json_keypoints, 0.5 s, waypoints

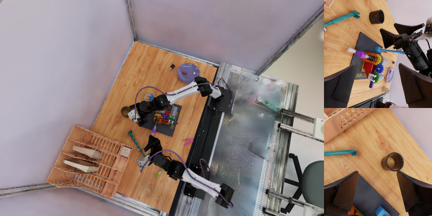R 486 63 155, 67 50 -54, 71 -65 27, 83. L 322 191 222, 82 -34 -47, 27 -50 82, 84. Camera 214 303 1349, 10 -28 -95, -94 -34 0
{"right": {"points": [406.0, 2.7, 220.0, 449.7, 97.0, 140.8, 523.1, 29.5, 168.6]}, "left": {"points": [223.9, 231.1, 277.9, 335.6, 164.6, 264.3, 308.1, 216.8, 178.9]}}

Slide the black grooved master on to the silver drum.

{"right": {"points": [433.3, 16.3, 163.7, 524.9, 77.6, 93.2, 545.4, -23.5, 109.3]}, "left": {"points": [223.5, 230.8, 277.6, 335.4, 164.3, 264.3, 307.8, 216.7, 178.5]}}
